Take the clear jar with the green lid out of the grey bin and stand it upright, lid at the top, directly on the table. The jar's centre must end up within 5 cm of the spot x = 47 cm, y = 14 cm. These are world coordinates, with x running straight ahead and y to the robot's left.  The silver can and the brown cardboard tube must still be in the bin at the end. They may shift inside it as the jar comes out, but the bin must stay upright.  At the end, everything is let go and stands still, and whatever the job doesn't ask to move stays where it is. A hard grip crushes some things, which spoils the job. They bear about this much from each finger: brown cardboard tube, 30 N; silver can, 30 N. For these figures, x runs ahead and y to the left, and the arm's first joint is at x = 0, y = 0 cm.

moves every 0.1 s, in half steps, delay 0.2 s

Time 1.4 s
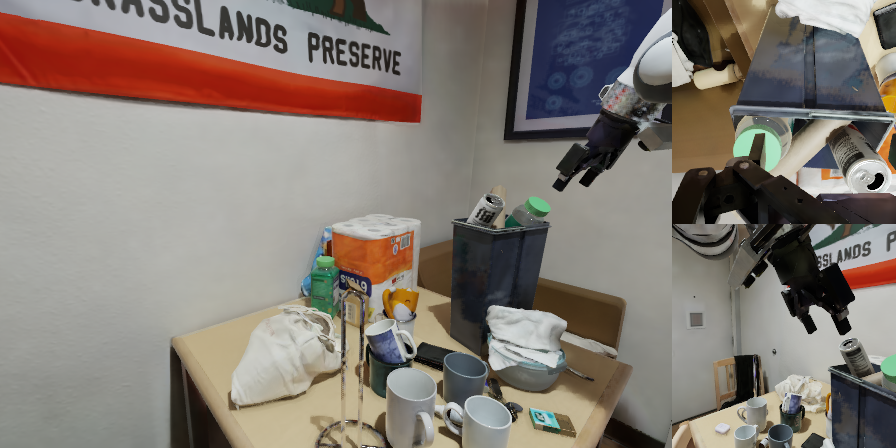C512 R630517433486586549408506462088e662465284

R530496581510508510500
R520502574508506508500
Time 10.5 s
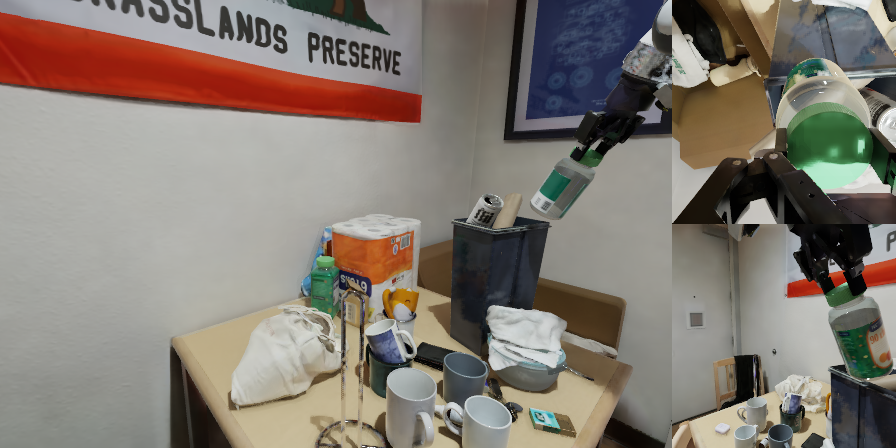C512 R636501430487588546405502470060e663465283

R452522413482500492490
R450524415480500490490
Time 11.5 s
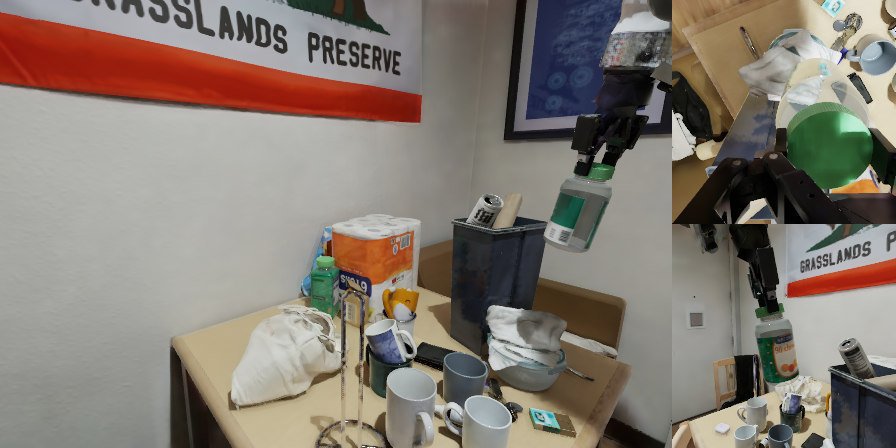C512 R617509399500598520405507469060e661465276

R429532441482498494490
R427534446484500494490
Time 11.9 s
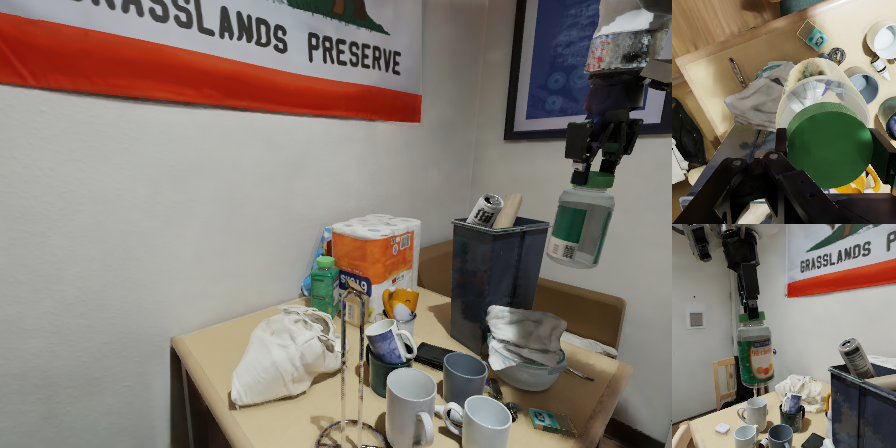C512 R608512388506599512406509468060e660465276

R421544446488500502490
R423550444490500502490
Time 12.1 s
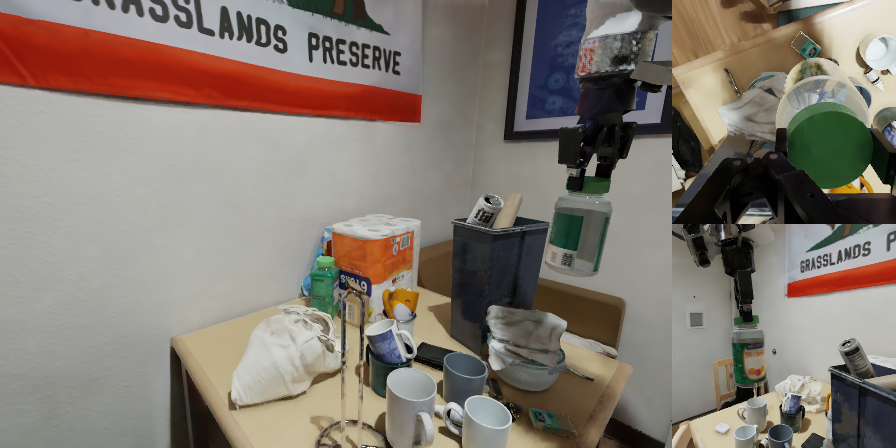C512 R603515385507599509406510468060e659465277

R423554442494500504490
R423554444496500504490
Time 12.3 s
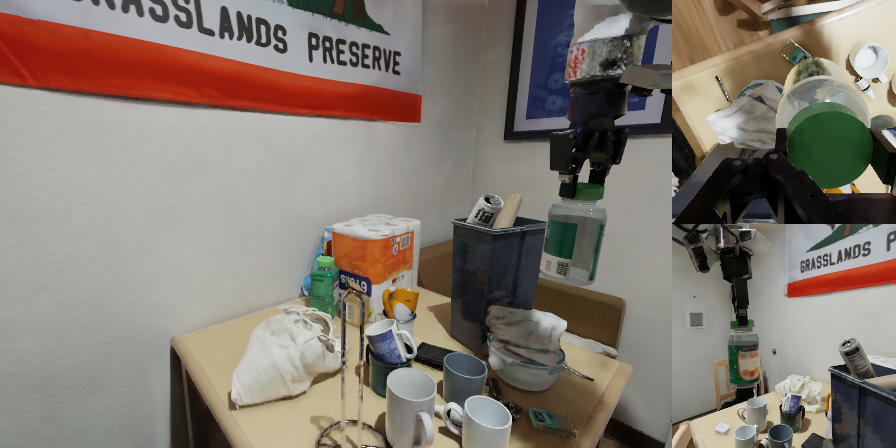C512 R598517381508599507406510468060e659465277

R423558446498498506490
R421560450498498508490
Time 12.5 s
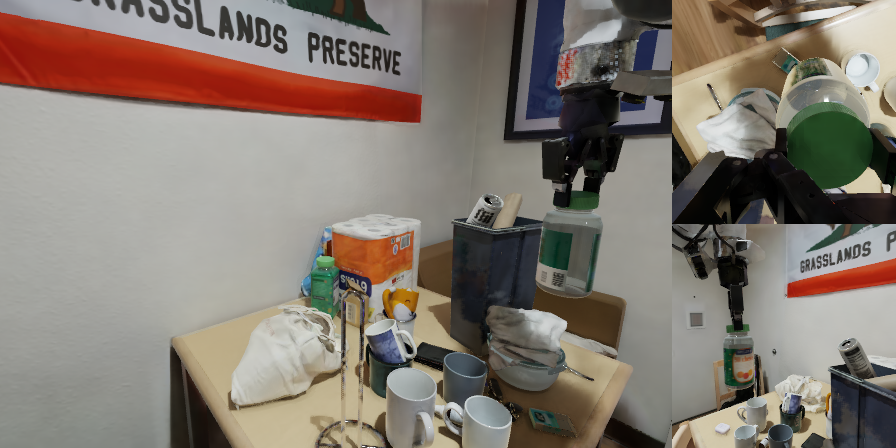C512 R593521376510599506406511468060e658465276

R423562452500500510490
R425566454500500510490
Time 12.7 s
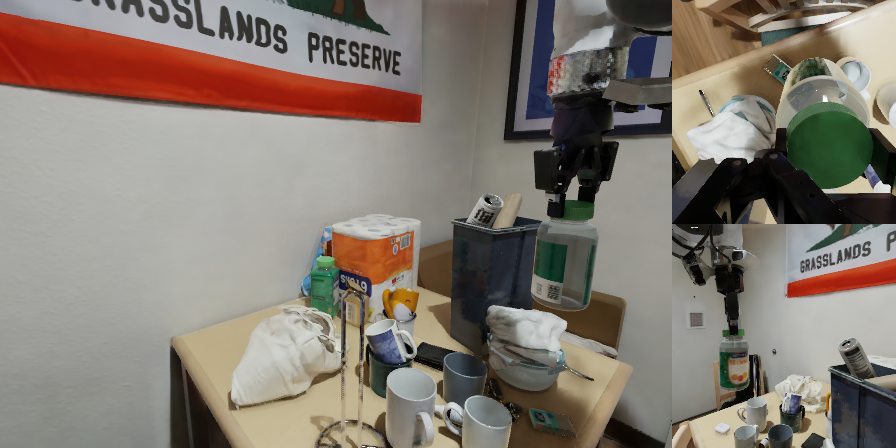C512 R588524372510599505406512467060e658465276

R425568454500500510490
R427570456500500508490
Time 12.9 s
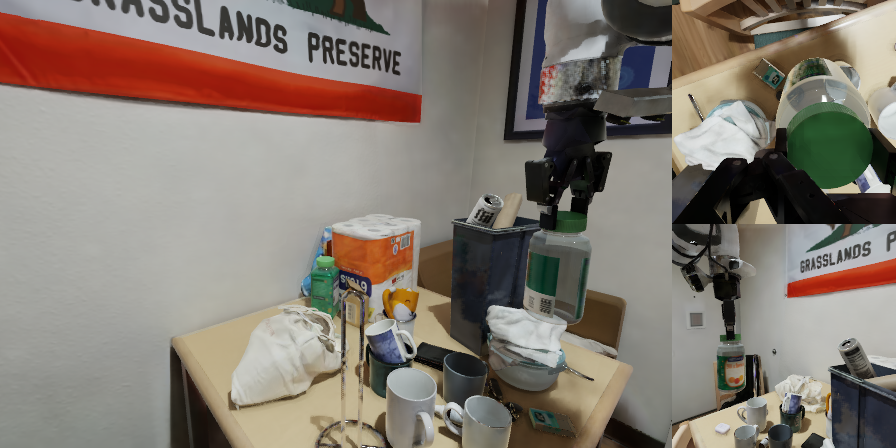C512 R585527369510599505406511467060e657465276

R429574457498500508490
R431580459498500508490
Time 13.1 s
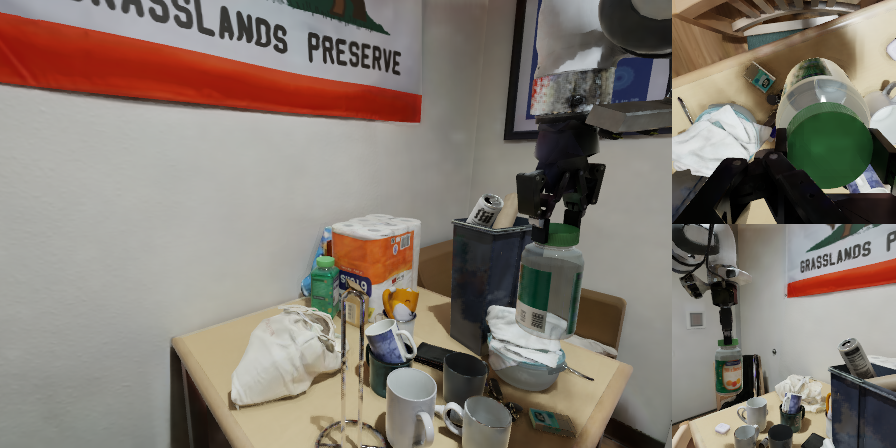C512 R579532365510599506406511467060e657465275

R433582463498500510490
R435588467498500510490
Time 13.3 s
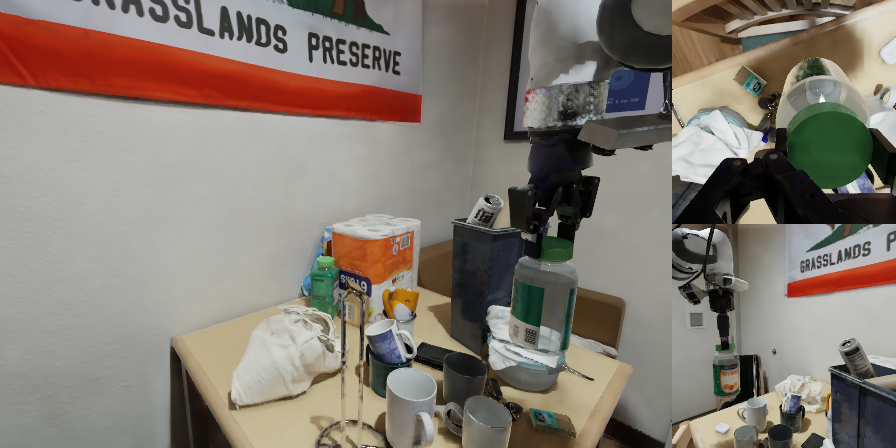C512 R575537362510599506406512467060e656465276

R439592469498500508490
R443592471498500508490
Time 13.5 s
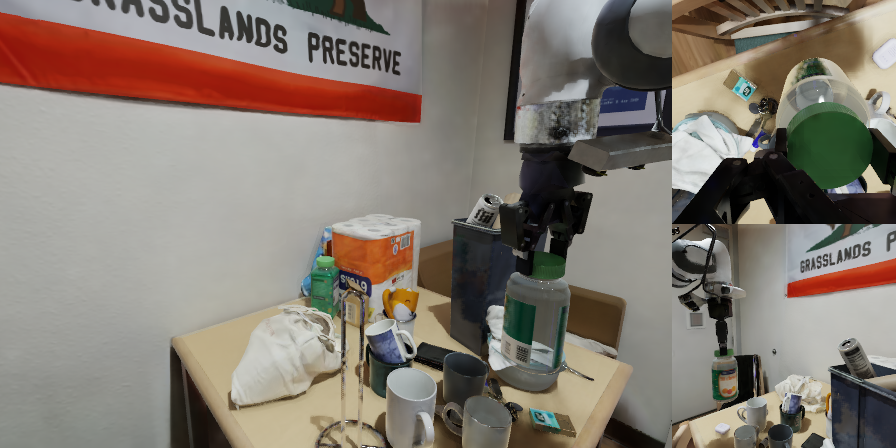C512 R571543359510599506406511467060e655465276

R449596475498500508490
R454600477498502508490
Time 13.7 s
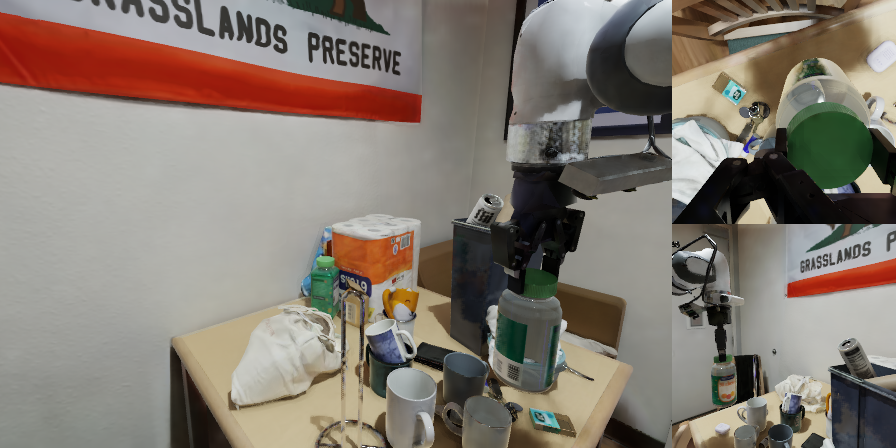C512 R568549357510599507406511467060e654465277

R458600479496502508490
R466604485496502508490
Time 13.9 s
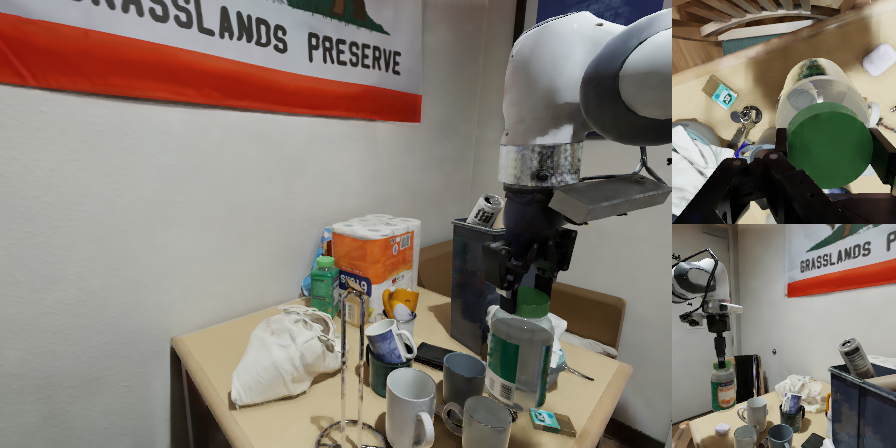C512 R566556356510599507406511467060e653465279

R470606489498500508490
R476604491498500508490
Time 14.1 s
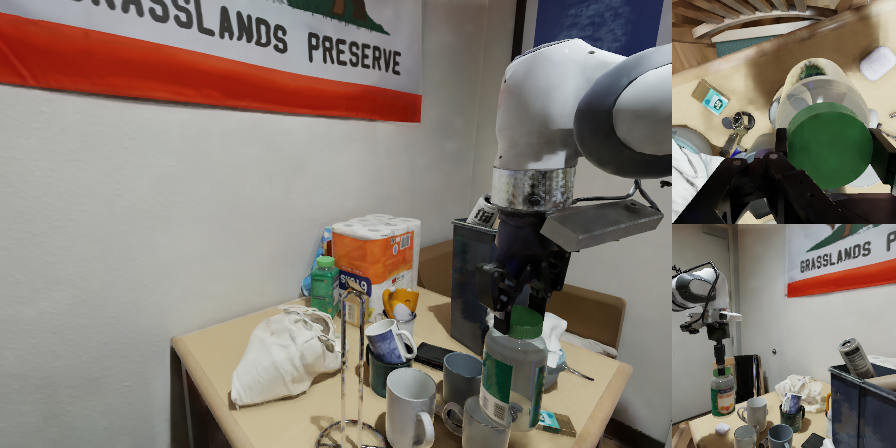C512 R564563354509599506406511467060e651465281

R480604492498502506490
R484602494
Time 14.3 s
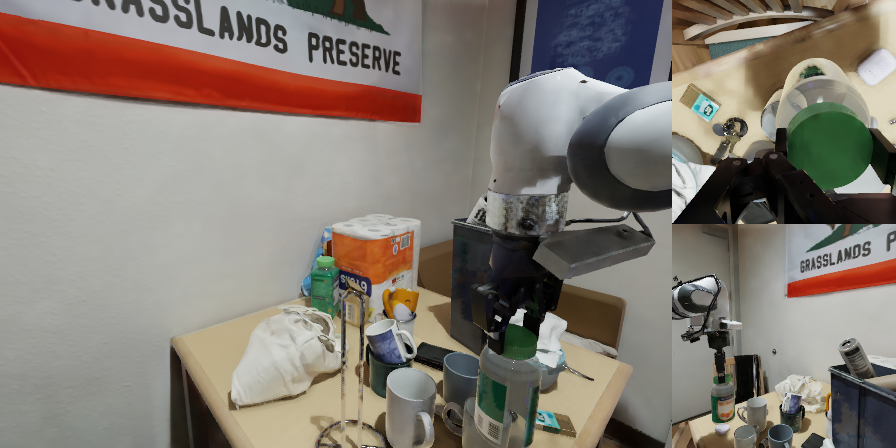C512 R563568354509599506406510467060e649465282

R486596498
R488570500
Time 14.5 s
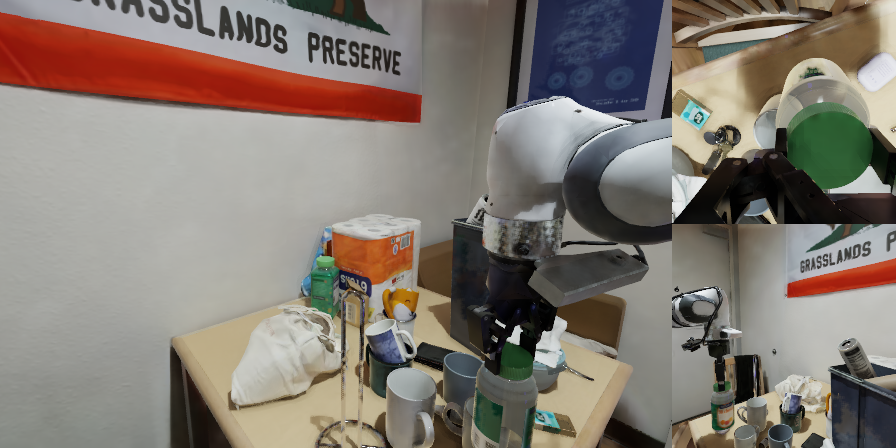C512 R562575353508600505406510467060e647465285

R490560500
R490550502
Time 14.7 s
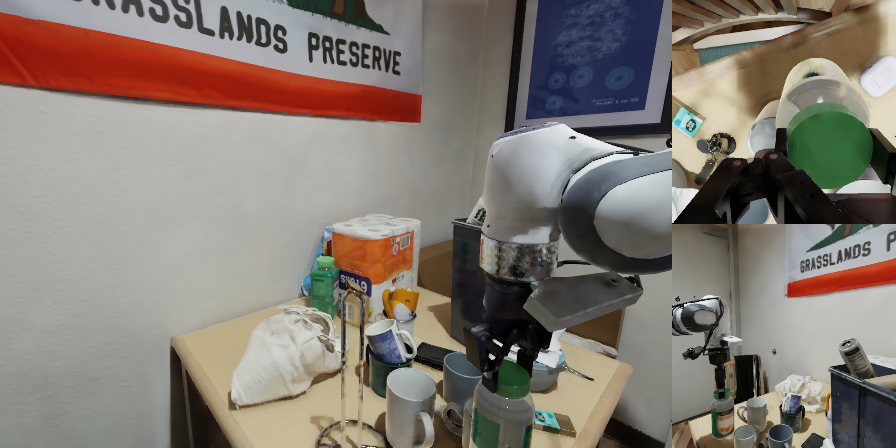C512 R562583353509600504406510467060e645465288

R490548502502500506490
R490544500
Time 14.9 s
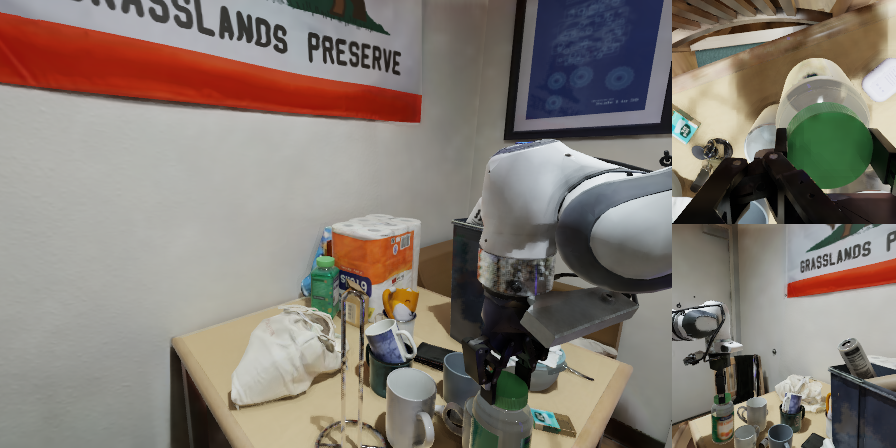C512 R562586353509600504406509467060e643465290

R492536500
R492532500
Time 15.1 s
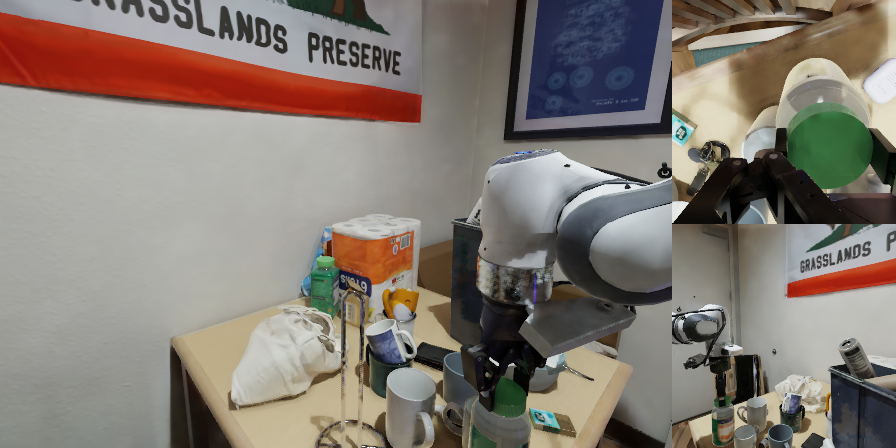C512 R562589353508600504406509467060e642465291

R492528502
R492528502
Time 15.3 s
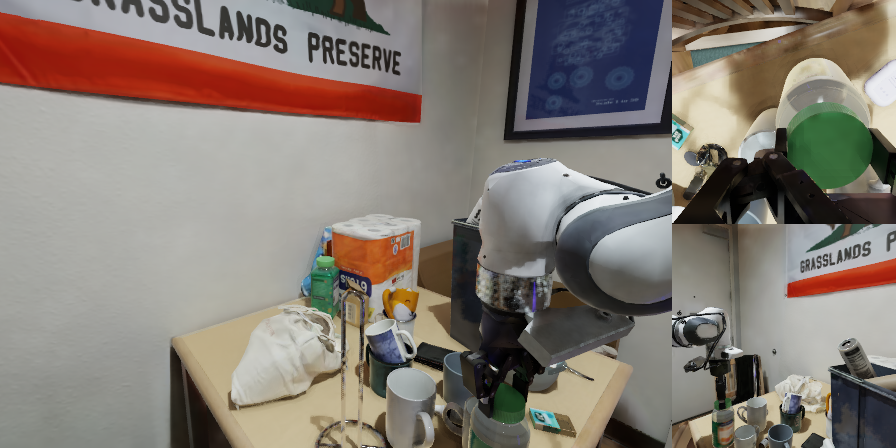C512 R562591353508600504406509467060e641465292

R492528502
R494530502
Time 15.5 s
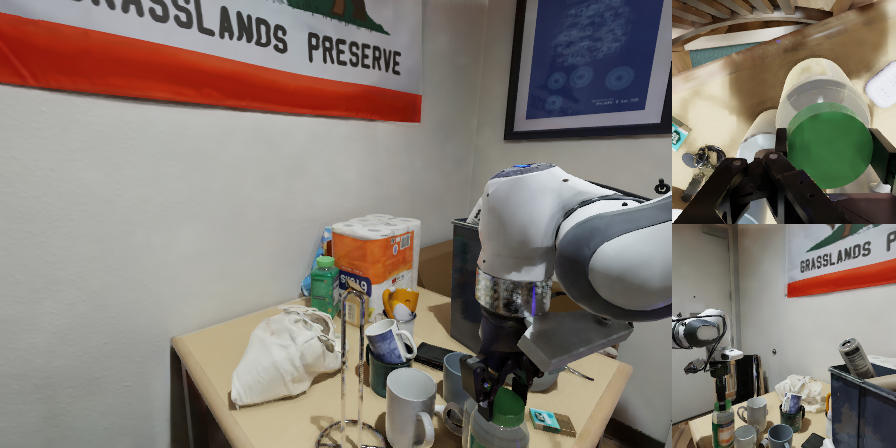C512 R561593353508600504406509467060e641466292

R494524500
R494520502
